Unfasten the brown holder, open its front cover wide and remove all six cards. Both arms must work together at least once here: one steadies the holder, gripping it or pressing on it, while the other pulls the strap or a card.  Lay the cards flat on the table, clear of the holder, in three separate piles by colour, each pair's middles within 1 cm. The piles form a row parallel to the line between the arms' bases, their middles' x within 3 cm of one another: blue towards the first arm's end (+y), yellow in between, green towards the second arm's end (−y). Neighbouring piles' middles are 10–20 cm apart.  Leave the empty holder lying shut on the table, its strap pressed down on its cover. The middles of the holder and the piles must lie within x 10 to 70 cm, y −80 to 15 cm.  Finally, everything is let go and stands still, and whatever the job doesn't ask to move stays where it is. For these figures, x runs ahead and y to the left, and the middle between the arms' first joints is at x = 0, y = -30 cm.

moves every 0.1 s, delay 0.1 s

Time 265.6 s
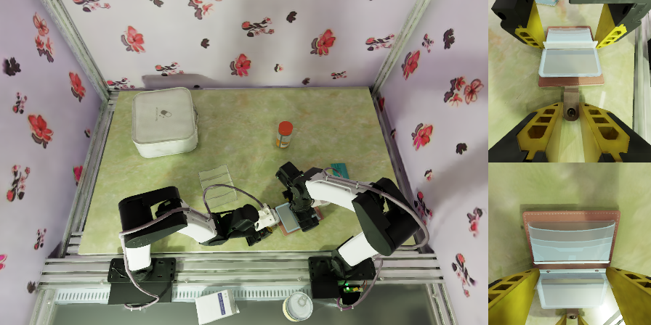C559 R547741342507600503540500408090 L522741331570565528537500407020

R496501499
R496501499
R497501499
R497501498
R497501498499499502495
R497501498499499502495
R497501498499499502494
R497501497499500502494
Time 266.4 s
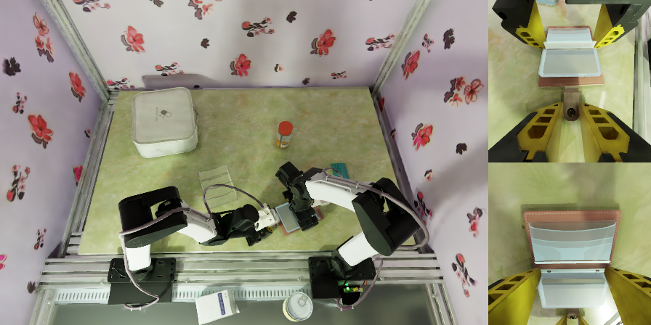C559 R546741342507600503540500408085 L522741331570565528537500407020

R497501497499500502494
R497501497499500502494
R497501497499500502495
R497501497499500502495
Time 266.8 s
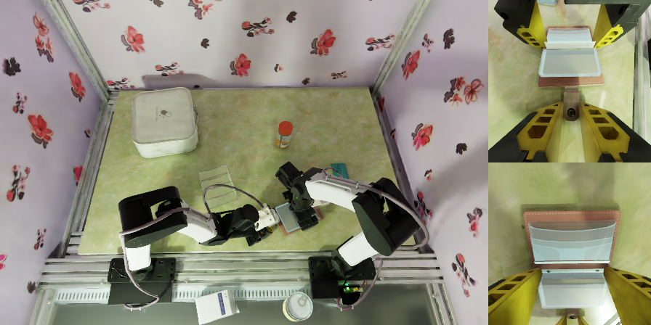C559 R547741342507600503540500408083 L522741331570565528537500407020

R497501497499500502507
R497501497
R497501497
R497501497
R497501497
R497501497
R497501497
R497501497
R501500499
R504499501
R504499501
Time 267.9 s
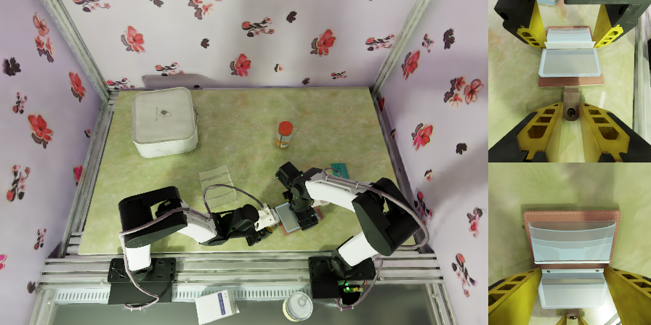C559 R547741342507600503540500409083 L522741331570565528537500407020

R505498502
R505496503
R506495503
R508494503499502501507
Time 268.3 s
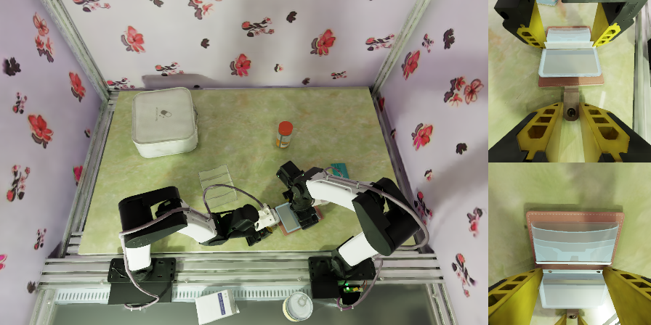C559 R546741343505600503542500409081 L522741331570565528537500407020

R511493503
R513492504
R513492503
R512492503
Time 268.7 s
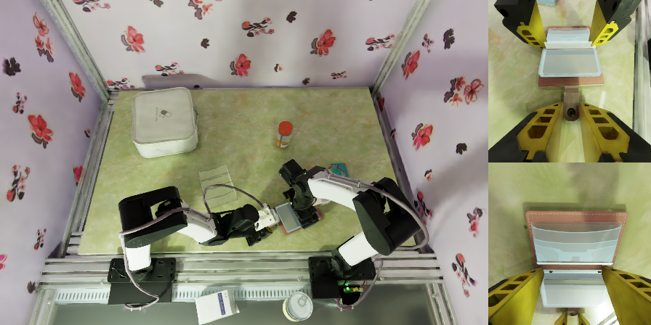C559 R547741343502600501542500409078 L522741331570565528537500407020

R512492502501502497500
R512492503501502497500
R512492503501502497500
R512492502501502497500
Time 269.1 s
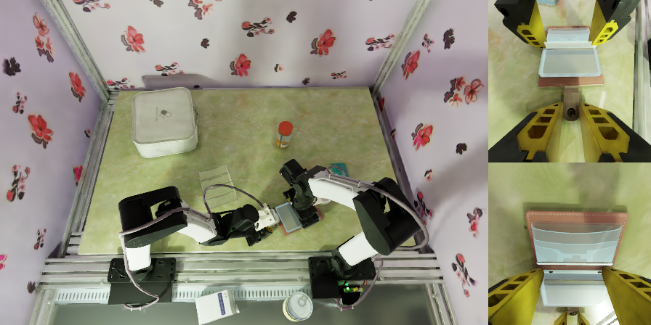C559 R547741344502600501542500409078 L522741331570565528537500407020

R510493501501502497500
R508495500501501497500
R507497501500501497500
R505498502501501497500
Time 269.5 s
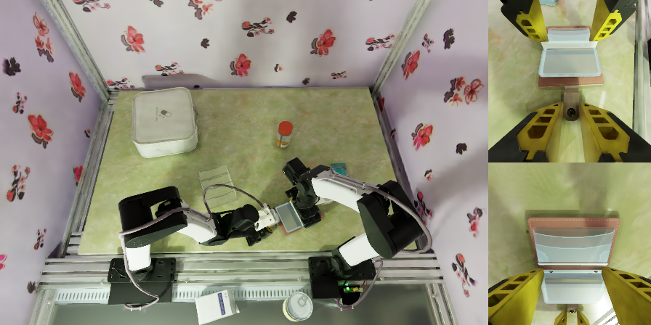C559 R548739343502600501541500409078 L522741331570565528537500407020

R503499503
R502500502
hold
hold
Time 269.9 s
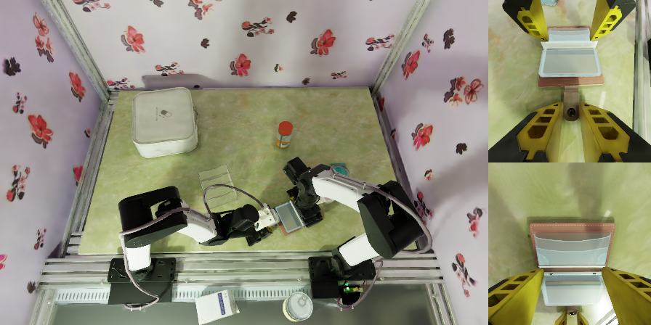C559 R550739344504600502541500409078 L522741331570565528537500407020

hold
hold
hold
R498500499496500507514
R497499499493499514511
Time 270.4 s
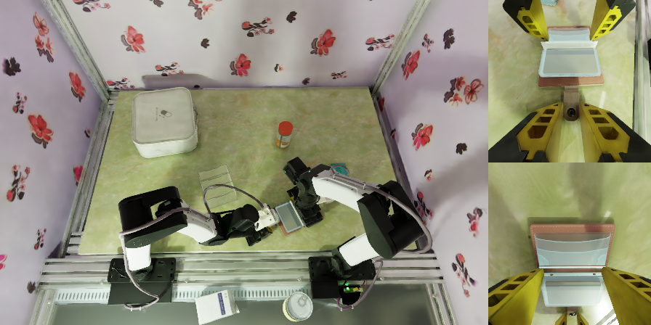C559 R550739344504600502541500409081 L522741331570565528537500407020

R495499498490499520505
R491499496489498525500
R487500494489496527500
R485501493488495528500
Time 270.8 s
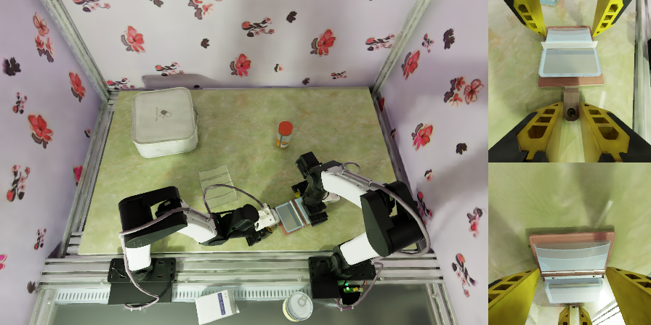C559 R552738345488599495537500407090 L522741331570565528537500407020

R483503491488495526500
R482504490488495525500
R481503491491496521500
R481502492493497517500
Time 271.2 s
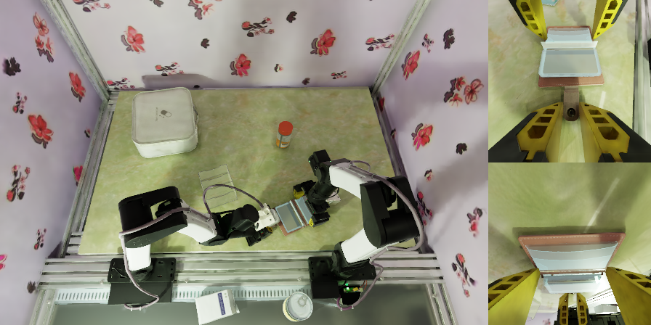C559 R551740344472595487539499408090 L522741331570565528537500407020

R482502493495497513500
R484503493496498510500
R485503494497499508500
R485504494497500507500
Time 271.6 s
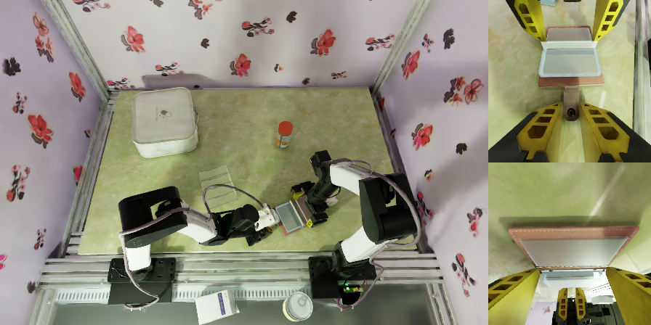C559 R549740344466593484540499408090 L522741331570565528537500407020

R485504493497500507500
R485504493497500506500
R487504493497500506500
R488505493497501506500
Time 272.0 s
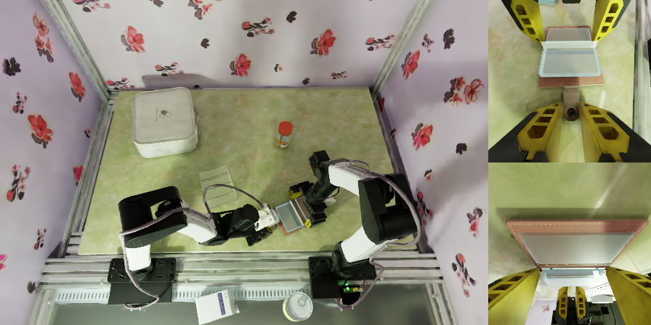C559 R547739343465592484542500409090 L522741331570565528537500407020

R490505494497501506500
R490505493497501506500
R490504493496501506500
R491505492496501505500
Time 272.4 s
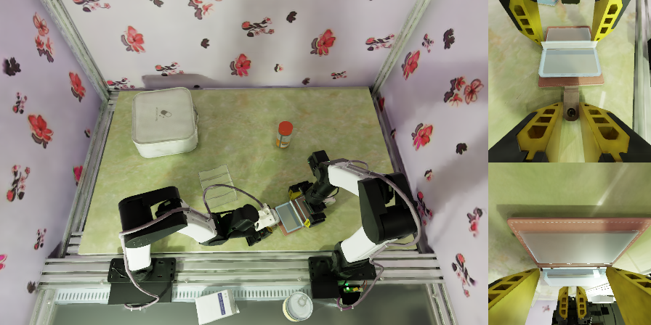C559 R547740343464592484541500409090 L522741331570565528537500407020

R492504493497500505500
R494503495497500503500
R496501498
R497500498
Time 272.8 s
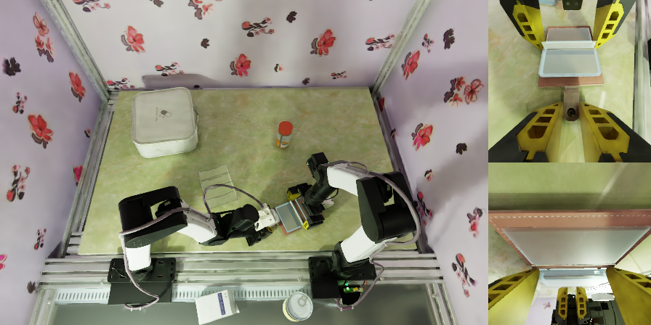C559 R545741342462591483540500408090 L522741331570565528537500407020

R497500498
R497500498
R497499497
R497498497500498502500
R496498496
R496498496
R496498496
R496498496
R496498496
R496498496
R496498496
R496498496
R496498496
R496498496
R496498496499499502495
R496498496499499502495
R496498496499499502495
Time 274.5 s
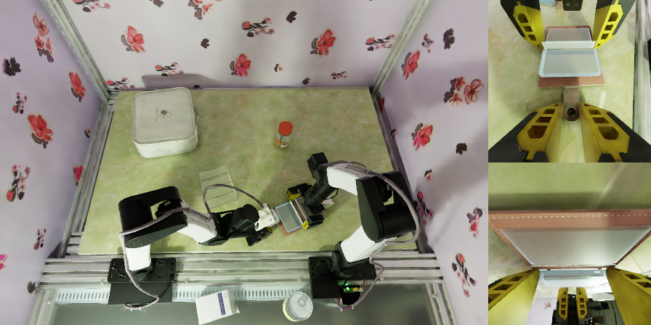C559 R545741342462591483540500408087 L522741331570565528537500407020

R496498496499499502495
R496498496499499502495
R496498497500499502495
R496498497500499502508
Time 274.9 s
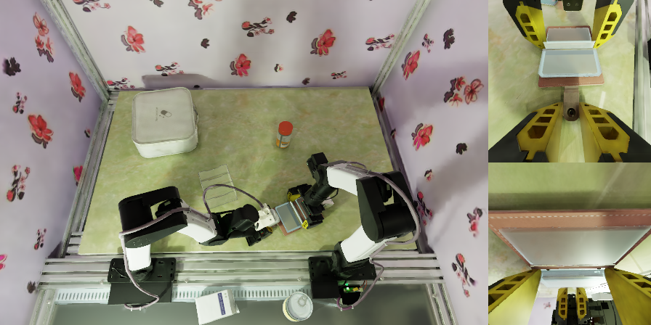C559 R545741342462591483540499408085 L522741331570565528537500407020

R496498497
R496498497
R496498497
R496498497
R496498497
R496498497
R496498497
R496498497
R496498497
R498499498
R500499500500499501500
R502498500
R503497501
R504496502
R506495502
R506494502
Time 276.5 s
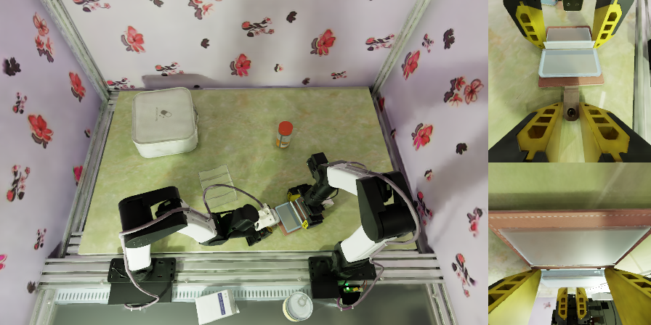C559 R545741342461591483540500408085 L522741331570565528537500407020

R508493503
R510493503
R512494504
R514494505
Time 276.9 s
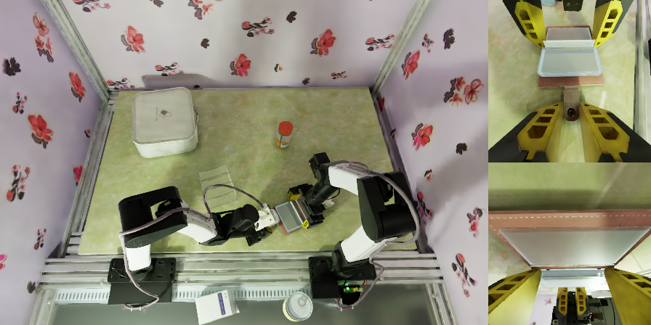C559 R545740342458589482540501408085 L522741331570565528537500407020

R516495506500498497500
R518495507500498496500
R519496508501499495500
R517496507501499495500
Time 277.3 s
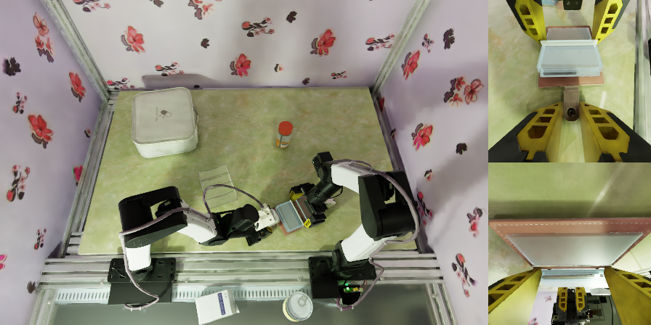C559 R547739343457588482540501409085 L522741331570565528537500407020

R514496506501499495500
R513496505501499495500
R513497505501499495500
R513497505501499495500
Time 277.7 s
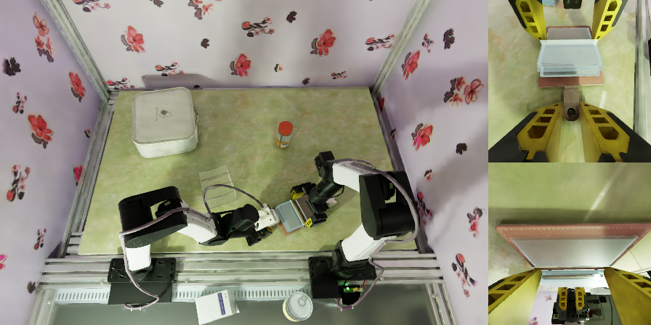C559 R547739343457588482540501409085 L522741331570565528537500407020

R513497505501499495500
R511498505501499495500
R509499504501499495500 L498503498
R508501503501499495500 L497504498
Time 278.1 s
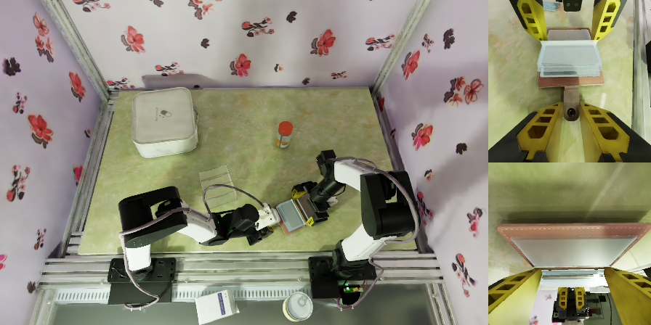C559 R548738344457588481541500409085 L523739332572563529537500407020

R507502503501500496500 L497505498
R506503503501500496500 L496506498
R505503502501500496500 L495506498499501503500
R505502502501500497500 L495506498499501503500
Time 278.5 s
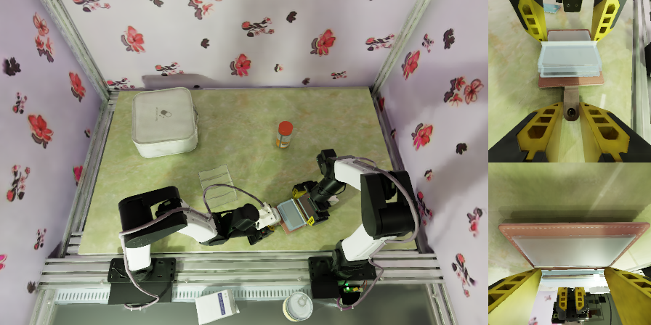C559 R549738344457588481541500409085 L523739332572563529537500407020

R505502502501500497500 L495507498499501503500
R507502503501500497500 L495506498499501503500
R508502504501500497500 L495507498499501503500
R510502504501500497500 L495507498499501503500
R512503505501500497500 L494508498499501503500
R513503506501500497500 L493509498499500504500
R513502507502500496500 L492510497499500505500
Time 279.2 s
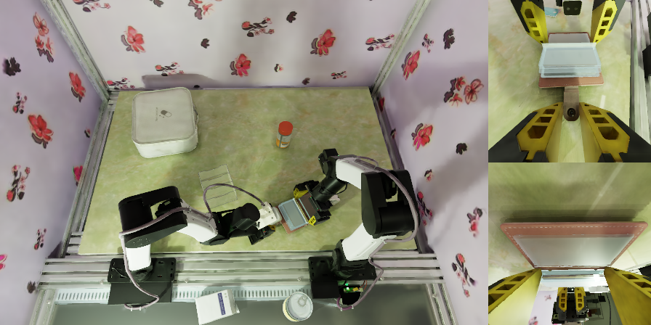C559 R550737344457588480541499409085 L525737332573561529537499407020

R514502508502500496500 L490512497499500505500
R515502508503500496500 L489513496499501506500
R514503508503500496500 L488513496499501506500
R514504508503500496500 L487516496498501507500
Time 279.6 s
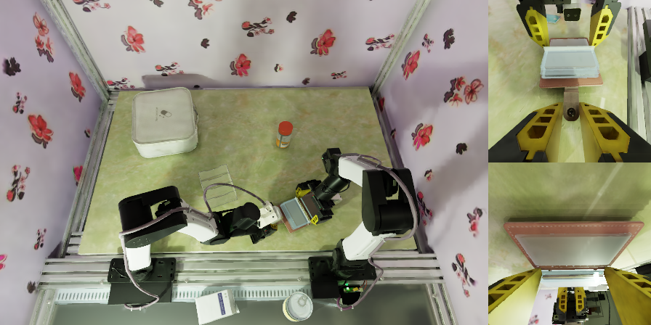C559 R552737344456587479541499409085 L526736332575559529537499407020

R515504510503499495500 L486517495498500508500
R514504510504499495500 L485518496498500508500
R513504510504499494500 L484519495498500508500
R512505509505500494500 L483520495498500509500
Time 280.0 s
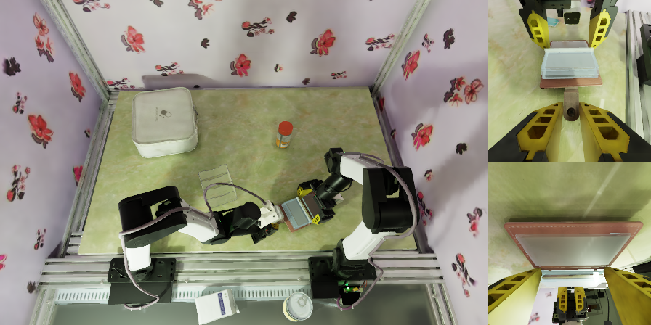C559 R553737345455587478541498409085 L527735333576558529537498407020

R512505509505500494500 L483520495498500509500
R512505509505500494500 L483520495498500509500
R512505509505500494500 L483520495498500509500
R512505509505500494500 L483520495498500509500
R512505509505500494500 L483520495498500509500
R512505509505499494500 L483520495498500509500
R507505507505499494500 L483521495498500509500
R502506505505500494500 L483520495498500509500
R497506503505500494500 L483520495498500509500
R493507501505500494500 L483521495498500509500
R494506501504500495500 L483519495499501509500
R493505500504501496500 L484518496499501508500
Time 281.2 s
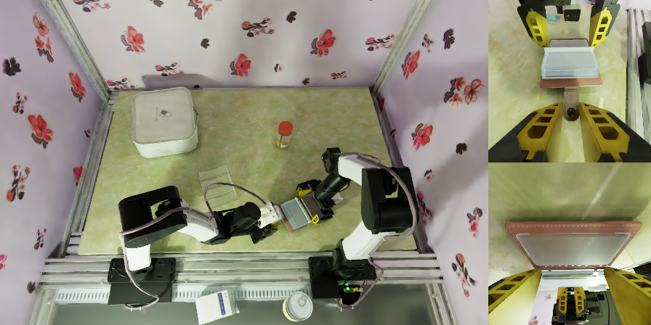C559 R552737344458588478542497409085 L526736332575560529538498407020

R492504499504501497500 L488514497500501507500
R491504498504501497500 L490512497500501506500
R491503498505502495500 L491510498500501505500
R490503497506502493500 L493508499501501504500
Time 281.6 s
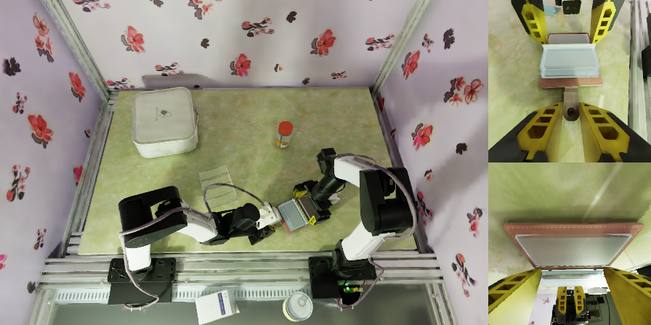C559 R550738344461590479543497410085 L524739332573563528538498407020

R492502498508502490500 L495506499501501503500
R495501499508503488500 L498503500
R497501499508503487500
R497502499509503487500
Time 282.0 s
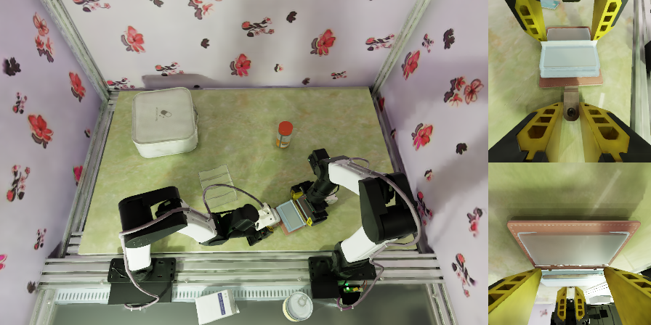C559 R549738344472595484543497410085 L523740331571564528538498407020

R498502499509503486500
R498502500509503486500
R498502500509503486500
R498502500509503487500
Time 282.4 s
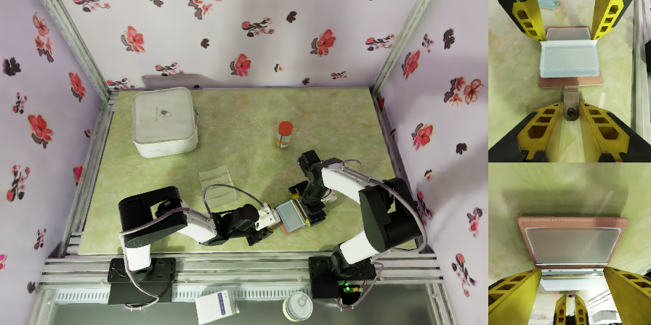C559 R549738344488599491544497410083 L522740331571564528536500407020

R498501499508504489507
R497500499508504490500
R496500499506504494500
R500500500500500500500
